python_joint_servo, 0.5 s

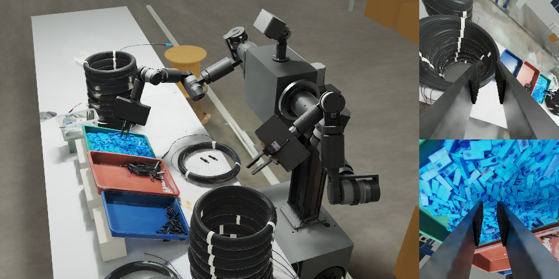R joints 157 -90 54 55 33 -86 -37, 610 -278 119, 40 19 -90, -86 41 -30, 17. L joints -18 16 108 113 -101 -129 109, 335 491 419, 77 -3 -64, 32 -84 43, 18. Camera 830 1476 1274, -28 -78 -56, -94 34 0
right.servo_j([2.734, -1.567, 0.951, 0.953, 0.570, -1.505, -0.651])
right.gripper.move(0.017)
left.servo_j([-0.317, 0.282, 1.893, 1.979, -1.759, -2.255, 1.907])
left.gripper.move(0.018)

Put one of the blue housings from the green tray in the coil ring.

right.servo_j([2.665, -1.599, 0.984, 0.937, 0.486, -1.440, -0.576])
right.gripper.move(0.018)
left.gripper.move(0.017)
